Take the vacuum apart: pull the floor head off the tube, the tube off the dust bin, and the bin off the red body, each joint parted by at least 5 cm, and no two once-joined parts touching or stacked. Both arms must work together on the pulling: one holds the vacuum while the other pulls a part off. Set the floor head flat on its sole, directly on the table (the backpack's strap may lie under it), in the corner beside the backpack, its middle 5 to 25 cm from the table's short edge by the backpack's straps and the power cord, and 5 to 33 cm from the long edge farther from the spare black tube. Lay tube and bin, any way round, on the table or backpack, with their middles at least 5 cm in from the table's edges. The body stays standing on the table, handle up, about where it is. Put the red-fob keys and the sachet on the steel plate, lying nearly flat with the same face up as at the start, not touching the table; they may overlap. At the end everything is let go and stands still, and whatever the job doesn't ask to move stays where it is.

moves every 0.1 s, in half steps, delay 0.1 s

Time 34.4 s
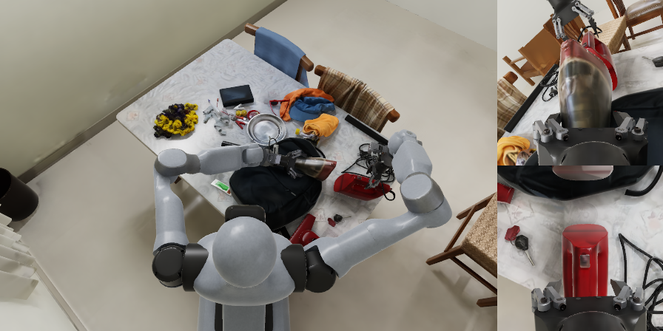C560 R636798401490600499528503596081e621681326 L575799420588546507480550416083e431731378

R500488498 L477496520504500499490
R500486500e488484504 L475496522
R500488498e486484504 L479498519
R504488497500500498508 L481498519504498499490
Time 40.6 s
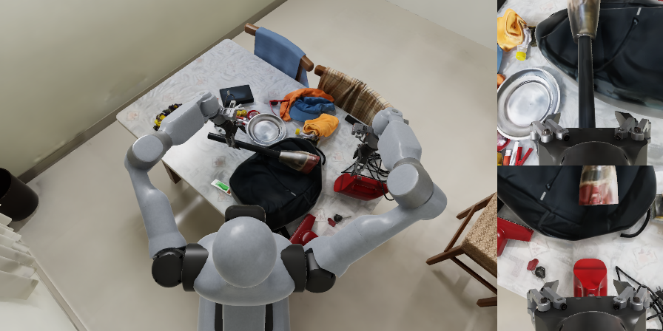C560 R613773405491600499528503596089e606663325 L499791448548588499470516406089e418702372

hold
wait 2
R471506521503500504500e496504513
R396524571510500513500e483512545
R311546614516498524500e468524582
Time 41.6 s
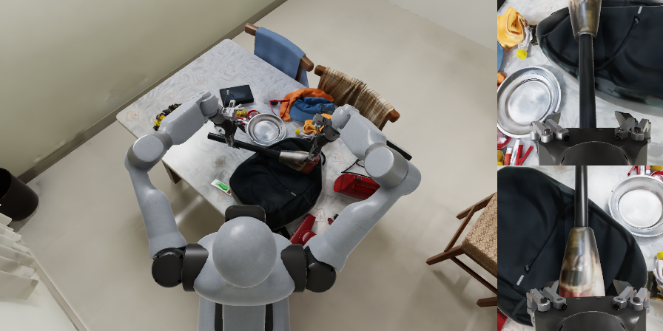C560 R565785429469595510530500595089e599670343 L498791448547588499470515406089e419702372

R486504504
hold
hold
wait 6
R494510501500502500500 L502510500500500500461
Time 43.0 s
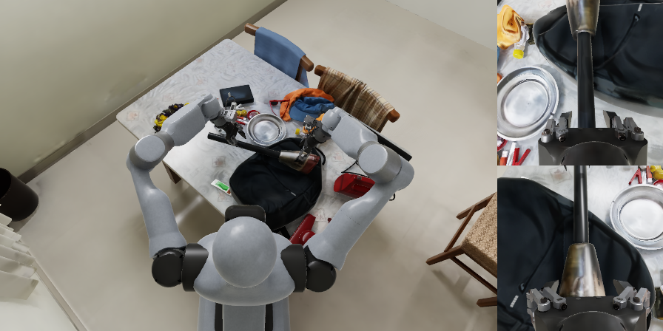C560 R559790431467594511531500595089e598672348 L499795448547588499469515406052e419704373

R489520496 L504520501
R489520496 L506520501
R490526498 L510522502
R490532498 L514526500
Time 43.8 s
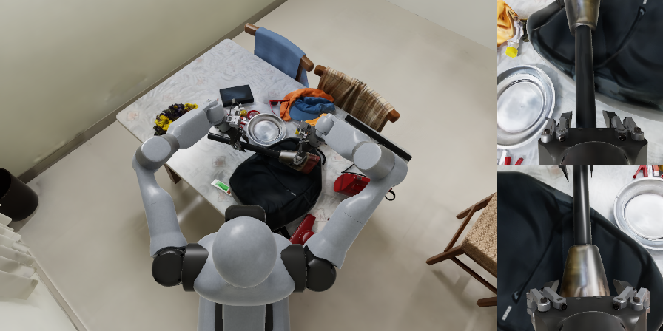C560 R555799432468594511533500594089e596676352 L503803447547588499469515406051e422708375

R498508498500500500460 L502508502502500500460
R500502500500500500460 L500504502502502500460
R500502498500500500460 L500500500500502500462
R500500498500500500460 L498500500500500500470
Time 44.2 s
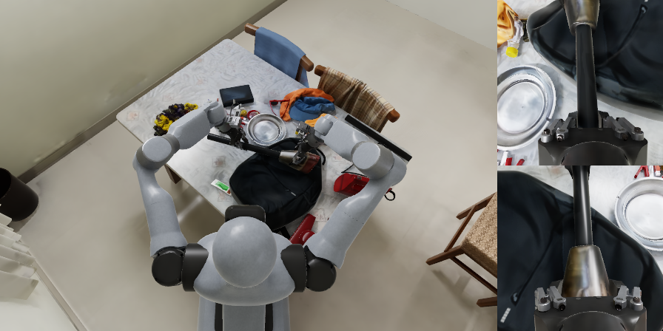C560 R554800432468594511533500594073e596677353 L504804448547588499469516406031e423709375

R502500500500500500460 L498500500500500500470
R502502500500500500460 L500500500500500500470
L490500504
L481500507
L471500509
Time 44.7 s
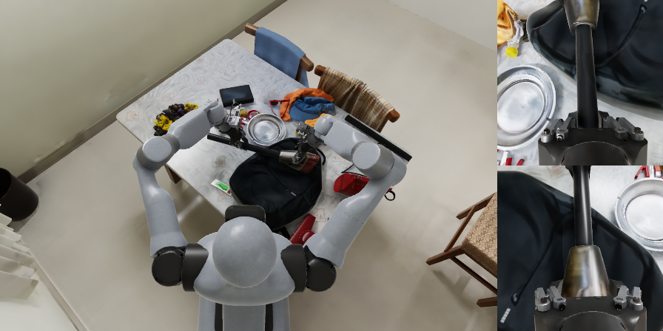C560 R554800432467594511533500595073e596677353 L503804448548588499469516406031e422709375

L463502512
R506502499 L458502515
R504502499 L462504514
L469502511
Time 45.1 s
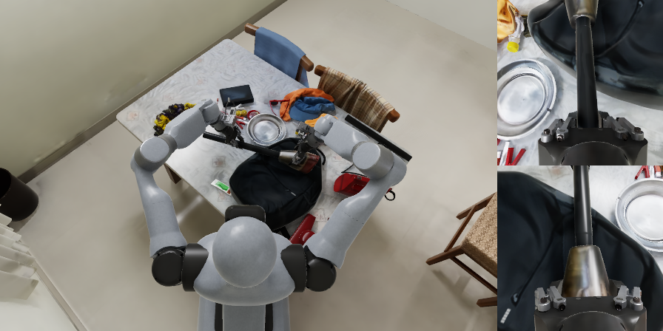C560 R554800431467594511533500595073e596677353 L498804450548588499468516406031e421709374

L467500511
L467498511e483510497
L465498511e483510497
L471496511
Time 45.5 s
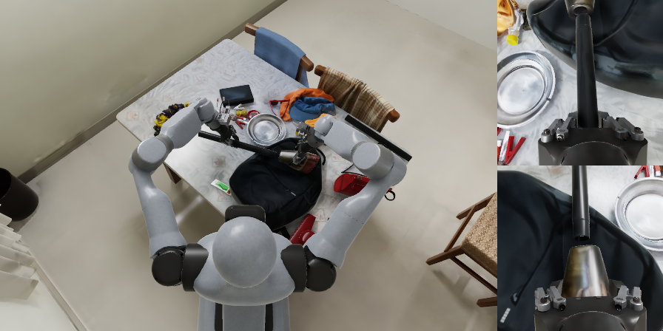C560 R554800432467594511533500595073e596677353 L491804451547588498468515406031e418710374

R500500500500500500517 L477492508
R500500500500500500517 L479490505
R500454500500500500515 L466462501
R500410500500500500505 L451438499
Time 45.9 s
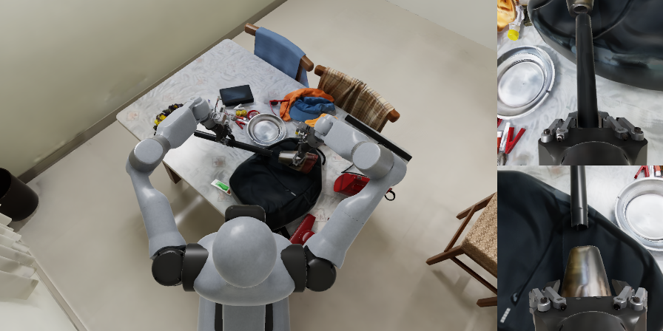C560 R554799431468594511533501594086e596675352 L486803451547588498468515406031e415710372

R489390483502500500462 L439424497502490500490
R483398458502500500461 L435426488502484500490
R485442466500498502472 L462454490502490500490
R494484487500498502490 L491484497
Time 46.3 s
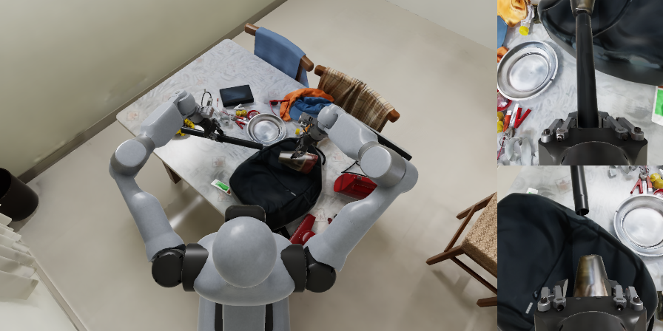C560 R553779427468594512533499594056e596667343 L474790450547588502475515404031e407703366

R499504494 L506500497
R497502496
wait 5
L482506499500496500490
L461514498500494500490
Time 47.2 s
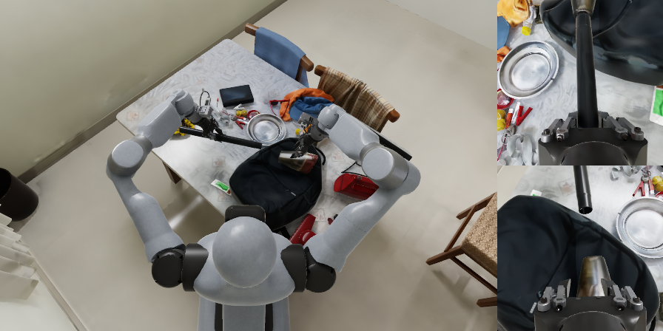C560 R553779426467594511532500595051e597666341 L474789450547588503476516404031e404703365

L439522495500490502490
L430526495500490502490
L432526492498490500490
L438534493500490500490
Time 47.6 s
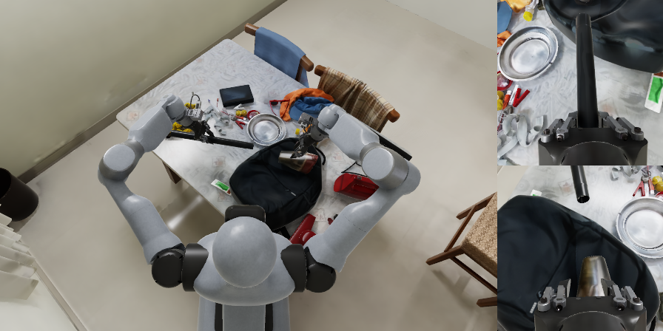C560 R552779426467594511532500595051e597666341 L462793449546588506482516403031e399704361

L442546493500492502490
L454542489498494502490
L467550493
L477564495
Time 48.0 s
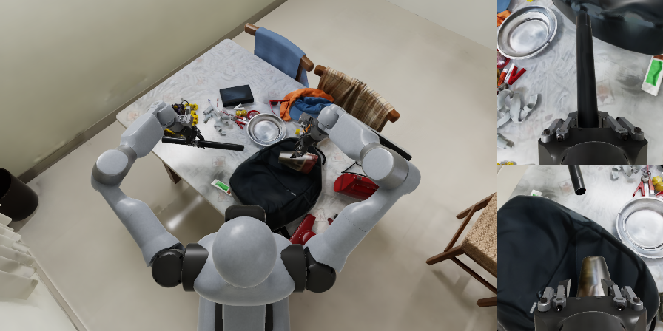C560 R552779426467594511532500595051e597666341 L452801448545589509487516402031e394707358

L479568493
L481566495
L484568500
L485574496
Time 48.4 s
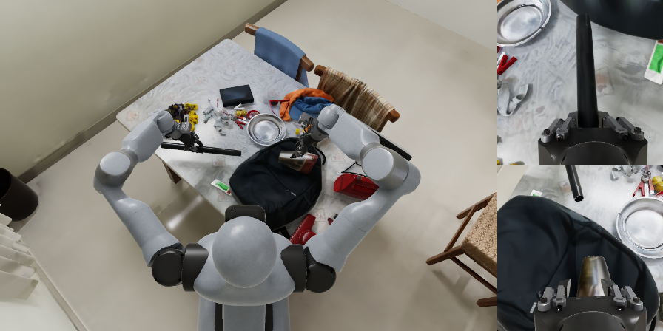C560 R552779426467594511532500595051e597666341 L448814448545589509488516402031e394712359

L491562495
L496546499
L498530500
L498522498
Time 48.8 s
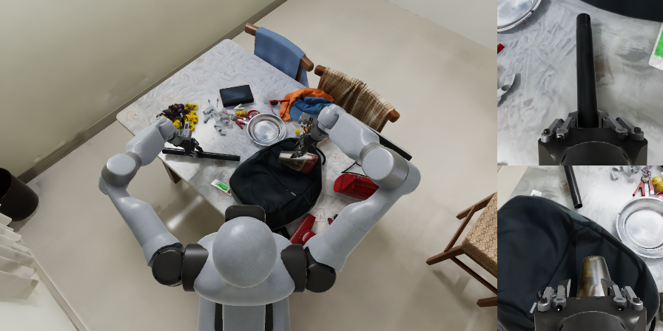C560 R552779426467594511532500595051e597666341 L447825448545589509488516402031e395717361

L498512498500498500524
L498506498500498500524
L500502498500500500521
L498502498498500500506
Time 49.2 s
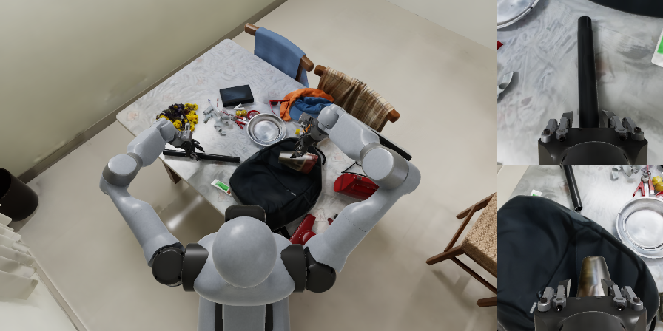C560 R552779426467594511532500595051e597666341 L447826448545589509488516402051e395718361

L497502496
hold
hold
L500472500
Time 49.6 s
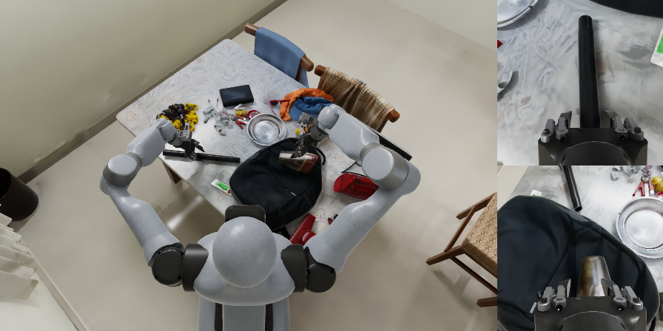C560 R552779426467594511532500595051e597666341 L447826448545589509488516402053e395718361

L500442500
L510424484500504498500
L523428464497508496500
L518460473497506496500
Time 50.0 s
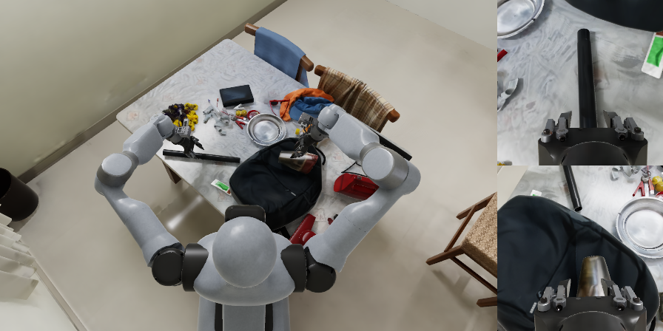C560 R552779426467594511532500595051e597666341 L448816445545589507487514402053e393714359

L509484493
hold
hold
hold
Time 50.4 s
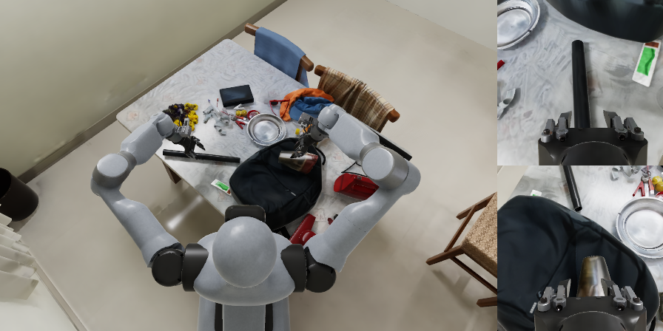C560 R552779426467594511532500595051e597666341 L450813442547588505485514402053e392711358

hold
L512502486497506496500e502500502
L538510447488520490500e514500512
L560520404477538483500e530504526
L564524381473548480500e542506534
L549522383475548480500e542508534
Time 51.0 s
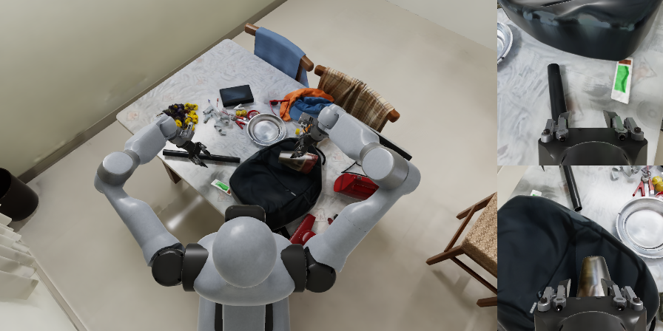C560 R552779426467594511532500595051e597666341 L460814428555582485467506406053e395712360

L528516405481540485500e537508527
L511512442491524491500e523504517
L503508477495510497500e511502506
L497504494
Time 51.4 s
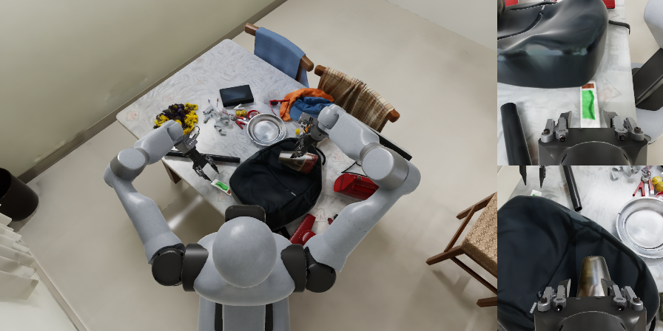C560 R552779426467594511532500595051e597666341 L466816412557573463445501416054e401713365

hold
hold
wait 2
R512498488e502494490
R546492454502496498500e512478458
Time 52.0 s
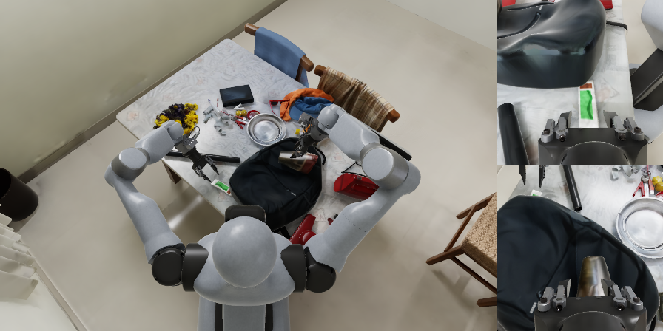C560 R553779425467594511532500595051e597665339 L466816411557573462445500417054e402713366

R578490413502492500500e524464419
R582492376501490504500e532462394
R565498360497490509500e533470388
R537502371498490510500e527482403
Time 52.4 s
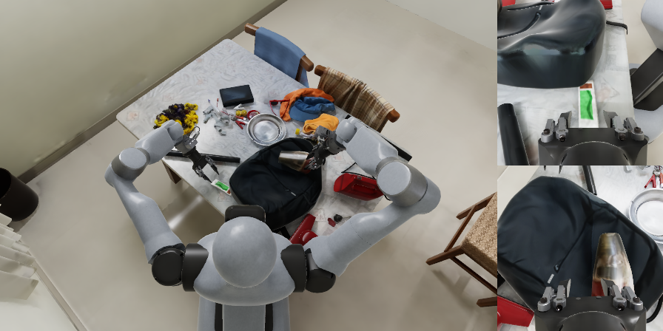C560 R566776407465593511526498597051e602659325 L466817411557573462445500417054e402713366

R517504412497494509500e518492434
R504502461e508498472
R502500490
hold
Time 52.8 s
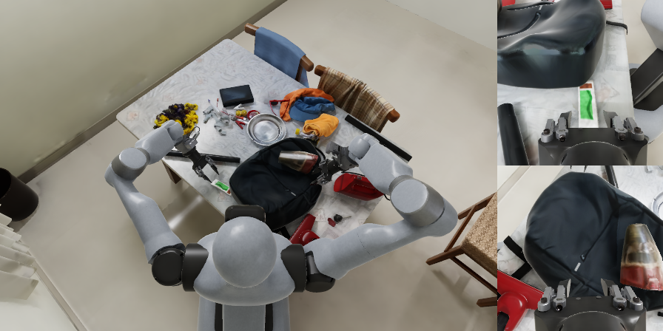C560 R570777393460591509522500598051e605657313 L466817411557573462445500417054e402713366

hold
hold
R516510500502500500500e508506499
R555530502504498501500e526520498
R601558497507498503500e548540499
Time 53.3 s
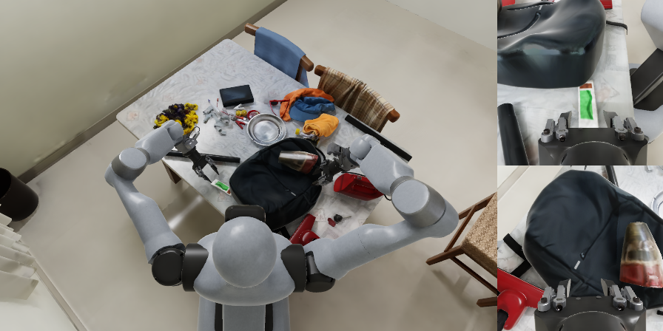C560 R572778392460591509521499598051e607659312 L466817411557573462445500417054e402713366

R639588481507498503500e562556496
R652614448505496503500e570568493
R645626417499494504500e567574490
R618622397493494507500e557572489
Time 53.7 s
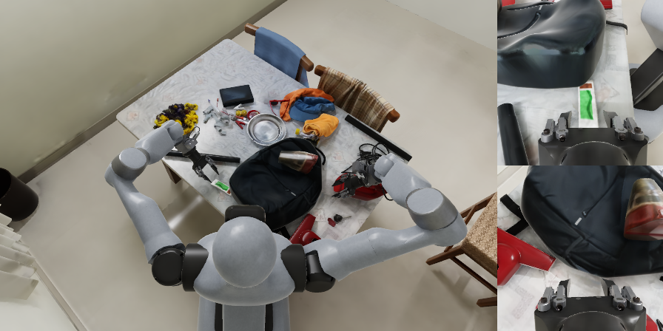C560 R599798385457589511515496599051e619670311 L466817411557573462445500417054e402713366

R586600402493494505500e543558491
R552562433494496503500e525536492
R522522474e510512496
R510504496
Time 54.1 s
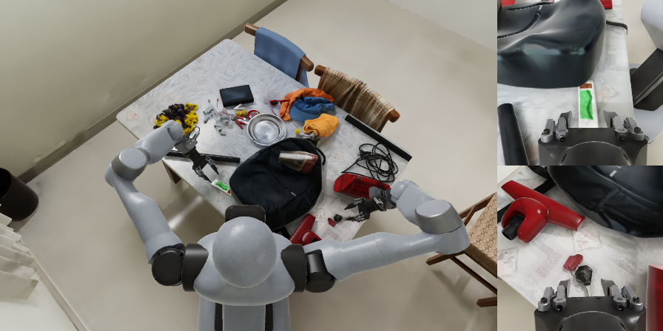C560 R613815368453588505511500599051e627681309 L466817411557573462445500417054e402713366

R504500501
R505500503
R505500503
hold
hold
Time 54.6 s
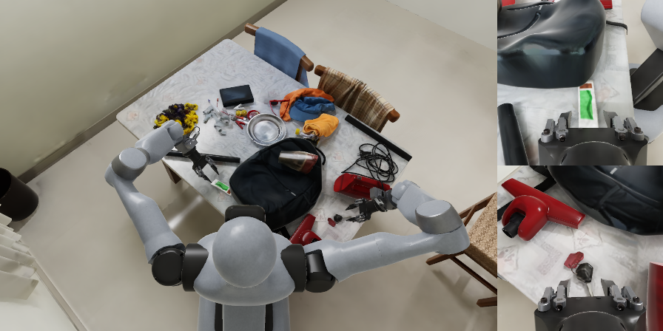C560 R614815368453588505511500599051e628682309 L466817411557573462445500417054e402713366

hold
R496510501501500504500 L507510495
R492520501501500508500 L513518490
R490528500502500510500 L516522485
R490528502502500510500e529550479 L516520485
R488526502502500510500e530556473 L516520485
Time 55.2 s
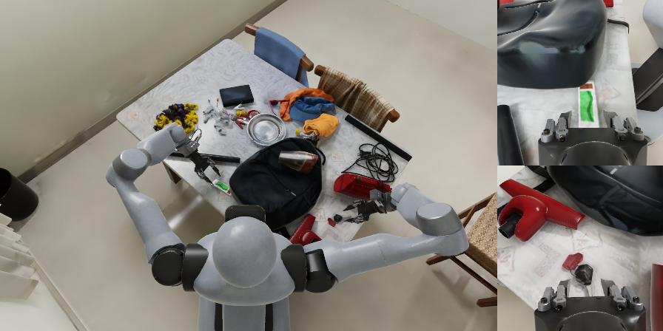C560 R612819368448585505511500599051e631687309 L468820410557573462445500417054e402714366

R489522506502502510500 L516520485500498500500e489516496
R489520506 L516522487e489520496
R488522504 L521518489
R484520502e512528486 L521518489
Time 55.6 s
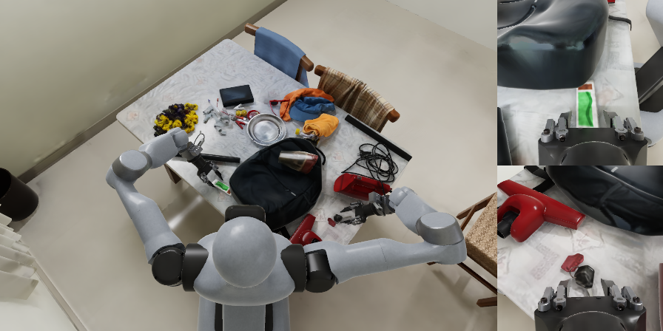C560 R610824368444583506511500599051e635695306 L471824407557573463445500416054e401716366

R486516500e510526484 L517514491
R486510502 L513510494
R490508502 L510508496
R491506497500500500460 L506504497500500500460e491514495
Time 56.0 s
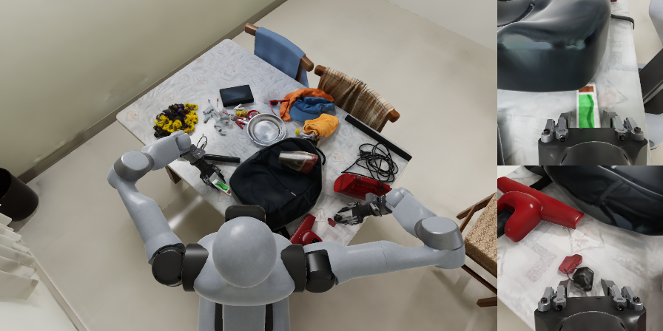C560 R608827369444583506511500599051e636699304 L474827406557573463445500416054e402718366

R493506497500500500460 L502502498500500502460e491512495
R496504499500500500460 L502502498500500500460
R495504497500502500467 L502502498500500500466
R495504495498502500467 L500504498500500500466
